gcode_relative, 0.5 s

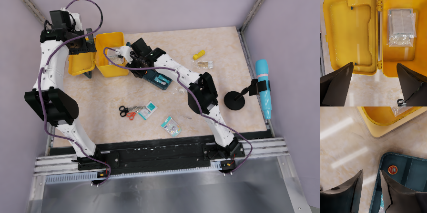R 439 98 85, 30 58 -75, 89 -45 1, 36. L 520 329 191, 62 2 -78, 4 -100 0, 84. Camera -36 -3 840, 34 -1 -94, -8 -100 -2

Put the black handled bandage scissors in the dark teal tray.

T1 G91 G1 X-60.6 Y30.4 Z-9.5 A-0.6 B0.6 C13.0 S35.3
T2 G91 G1 X0.0 Y0.0 Z0.0 A0.0 B0.0 C0.0 S84.1
